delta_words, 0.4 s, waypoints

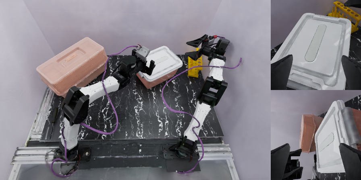R 354 648 748, -71 13 69, 25 97 7, 91. L 87 642 620, 65 7 76, 76 2 -65, 91. Camera 897, 1 84 54, 100 -2 0

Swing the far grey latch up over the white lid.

R right 1 up 2 near 1 tipaway 0 close 1 L left 3 up 24 near 6 tipaway 1 tipright 1 open 1
